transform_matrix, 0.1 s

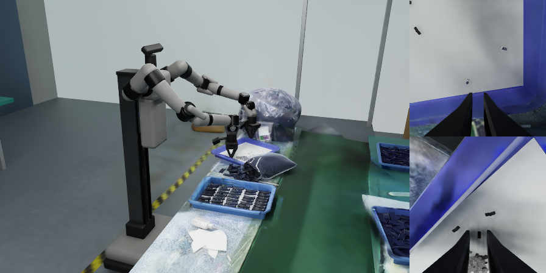R 403 132 21, 0 -1 -100, -35 94 -1, 18. L 468 342 74, 0 1 -100, -82 57 1, 11. Camera 906 -1720 836, -32 88 -34, 94 34 0
right matrix: -0.938 -0.345 0.005 0.403 -0.345 0.938 -0.005 0.132 -0.003 -0.007 -1.000 0.021; gripper: 0.018
left matrix: -0.565 -0.825 -0.004 0.468 -0.825 0.565 0.005 0.342 -0.002 0.006 -1.000 0.074; gripper: 0.011

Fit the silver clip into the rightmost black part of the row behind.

right matrix: -0.940 -0.340 0.002 0.403 -0.340 0.940 -0.006 0.132 0.000 -0.006 -1.000 0.018; gripper: 0.019
left matrix: -0.565 -0.825 -0.005 0.468 -0.825 0.565 0.006 0.342 -0.002 0.008 -1.000 0.074; gripper: 0.012
